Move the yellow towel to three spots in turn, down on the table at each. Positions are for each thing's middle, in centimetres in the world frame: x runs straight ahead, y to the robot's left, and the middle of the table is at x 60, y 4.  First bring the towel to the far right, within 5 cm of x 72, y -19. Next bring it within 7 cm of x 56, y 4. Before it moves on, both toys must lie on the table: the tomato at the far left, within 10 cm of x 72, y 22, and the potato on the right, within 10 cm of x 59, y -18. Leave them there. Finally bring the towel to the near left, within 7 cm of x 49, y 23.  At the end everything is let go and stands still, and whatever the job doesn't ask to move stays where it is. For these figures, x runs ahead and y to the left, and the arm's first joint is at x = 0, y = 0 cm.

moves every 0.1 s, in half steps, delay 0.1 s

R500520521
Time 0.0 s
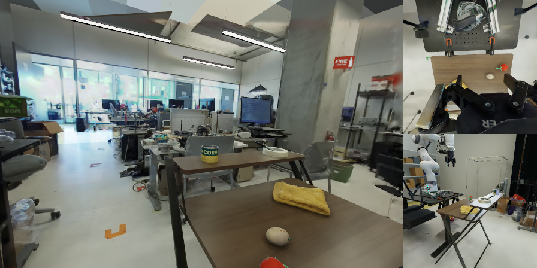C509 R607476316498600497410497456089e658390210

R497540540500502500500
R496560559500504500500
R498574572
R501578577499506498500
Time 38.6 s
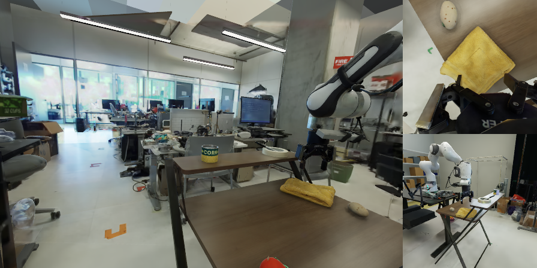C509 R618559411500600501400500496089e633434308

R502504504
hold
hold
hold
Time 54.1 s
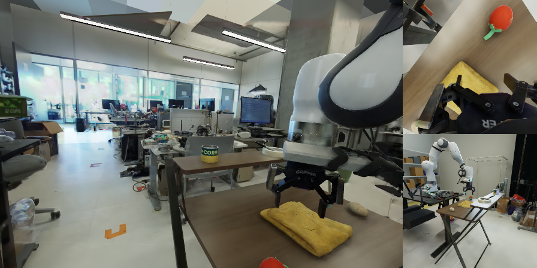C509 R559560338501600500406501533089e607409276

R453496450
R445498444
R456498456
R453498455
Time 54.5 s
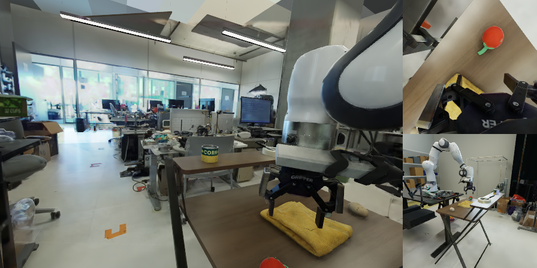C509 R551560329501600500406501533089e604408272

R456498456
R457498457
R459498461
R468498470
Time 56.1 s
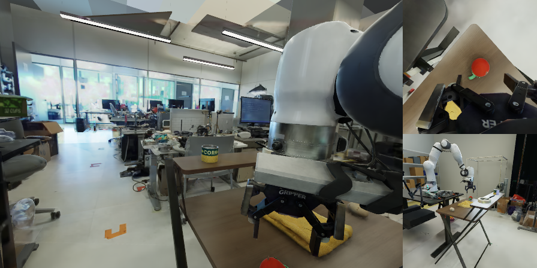C509 R538559314501600500406501533088e599408265

R491500505
R491500505
R491500505
R492502502
R496502500
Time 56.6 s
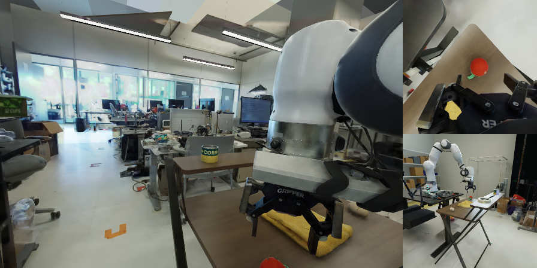C509 R537559314501600501406500534088e599408265

R497504499
R499506498
R502506499
R502506499
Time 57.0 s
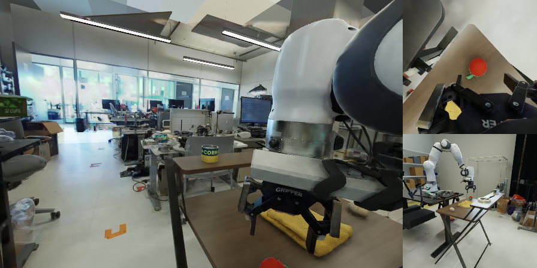C509 R537559314500600501406500534088e598408265

R501504502
hold
hold
hold
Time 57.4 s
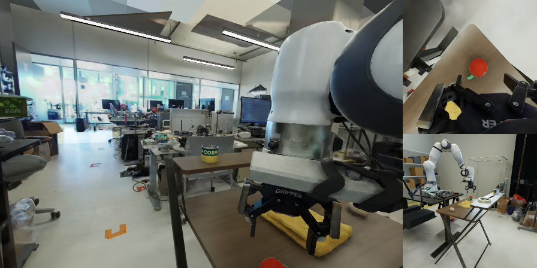C509 R537559314501600500406501534088e598409266

hold
hold
hold
R502518504500512500500
R504538507500524500500
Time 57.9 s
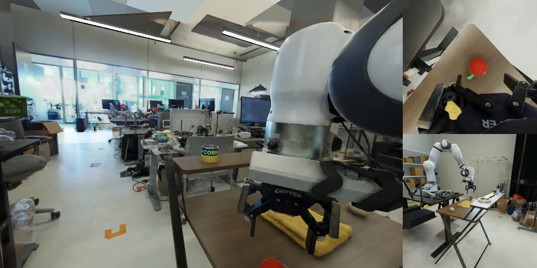C509 R537560315501600500406501535088e598409266

R504560507501532502500
R501574511501536502500
R497576511502528504500
R493574513502518504500
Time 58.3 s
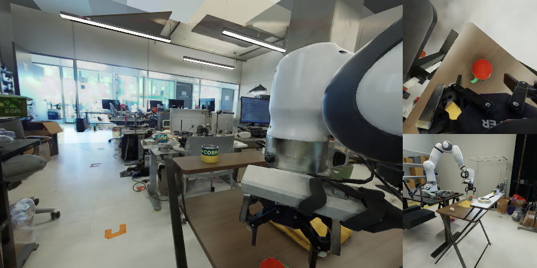C509 R538567314503600499412503547088e595413268

R491560512503510505500
R490550510503506505500
R489536508503504505500
R490526507503504505500
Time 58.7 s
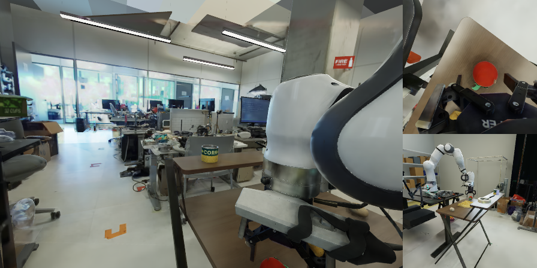C509 R539576315503600499414503551088e591419270

R489516506503502505500
R491510505503502505500
R491504505503502505460
R494502506503502505460
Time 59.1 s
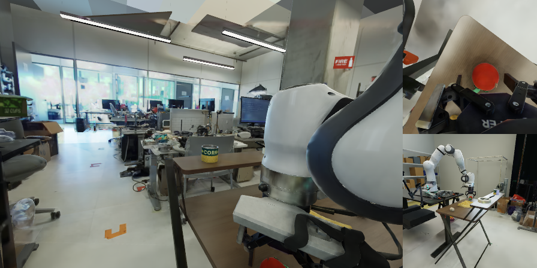C509 R538578315503600499414503551087e589421271

R494502506503504505460
R494502506503504505460
R496502502502502504460
R500502500501500502460
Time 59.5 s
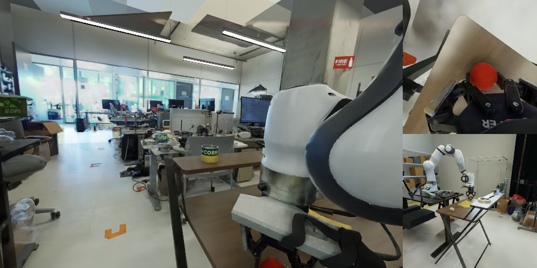C509 R537578316501600500415501552053e589422271

R502500499501498502460
R502500499500498500460
R504500498500498500460
R504500498500498500460
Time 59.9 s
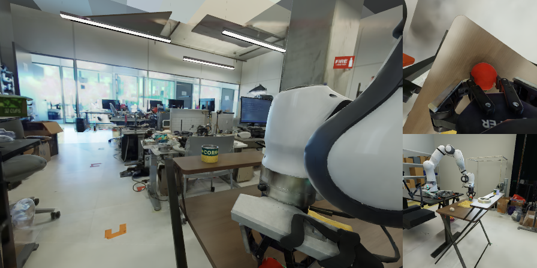C509 R537579316500600500415500553043e589422271

R504500498
R504498498
R504498498
R503498496
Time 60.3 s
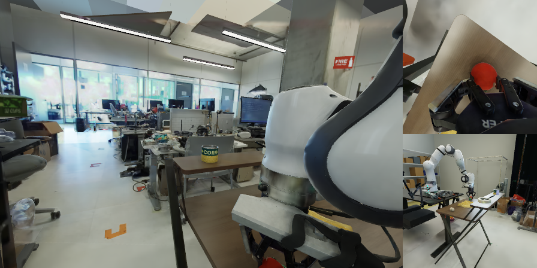C509 R537579316500600500415500552043e589422271

R503478496
R501456497
R501428497
R503402496
R508414493
R514436492
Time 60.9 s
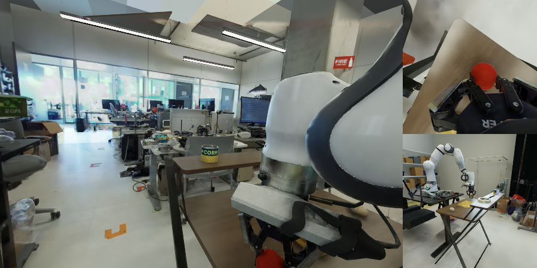C509 R536572317498600501415498552043e591418270

R517462493
R519480492499500494490
R512488496
R506492499
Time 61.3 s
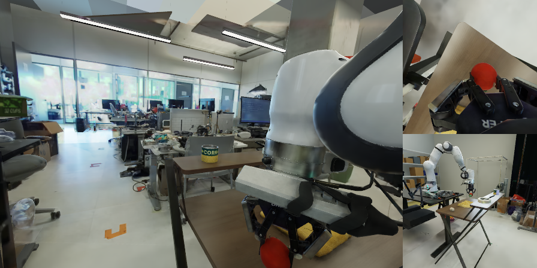C509 R537567316499600500415500552043e594414268

R501494502
R499496503
hold
hold
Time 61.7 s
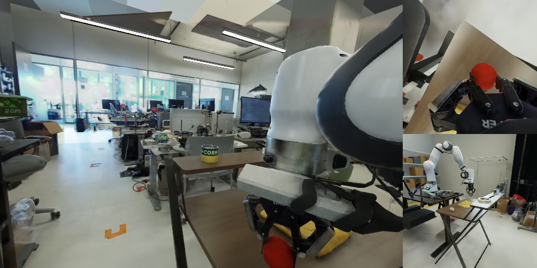C509 R538566316501600500414501552043e594413267

hold
hold
hold
hold
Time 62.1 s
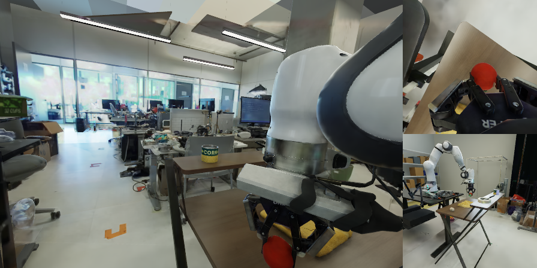C509 R538566316501600500415501552043e594413267

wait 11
R493500524500498500490
R489496547500496500490
R485496574500492500490
R485500594500490500490
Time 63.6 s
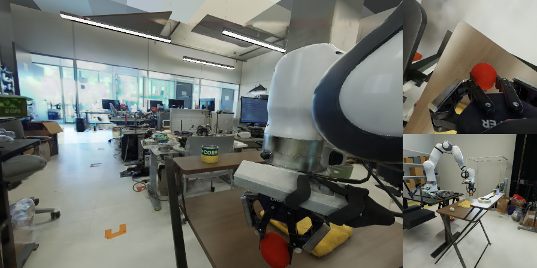C509 R536564318500600500414500552043e595413267

R488508595500490500490
R485516599499488498490
R482520601499486498490
R477522601497486499490
